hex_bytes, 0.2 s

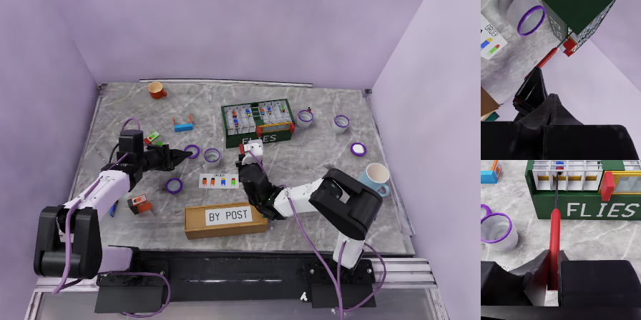R 35 866 507, -18 24 95, 98 0 19, 12. L -149 805 494, 59 55 60, -7 -70 71, 0. Camera 965, 2 86 51, 100 -2 0

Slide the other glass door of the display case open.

7FB802801800800800FFF800800800800800800FFF
